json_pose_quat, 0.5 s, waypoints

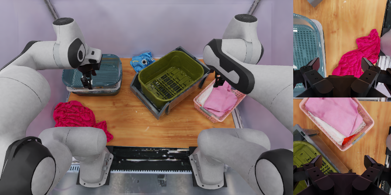R 331 -312 302, -1 -2 -100, -100 -1 1, 85. L 320 302 292, -5 -1 -100, -100 -1 5, 85. Camera -161 10 953, 50 2 -86, 1 -100 -1
{"right": {"position": [0.331, -0.312, 0.302], "rotation": [0.010, 0.712, -0.702, 0.006], "gripper": 0.085}, "left": {"position": [0.320, 0.302, 0.292], "rotation": [0.019, 0.711, -0.703, -0.013], "gripper": 0.085}}

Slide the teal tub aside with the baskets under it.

{"left": {"position": [0.350, 0.313, 0.253], "rotation": [-0.005, 0.715, -0.698, 0.037], "gripper": 0.046}}
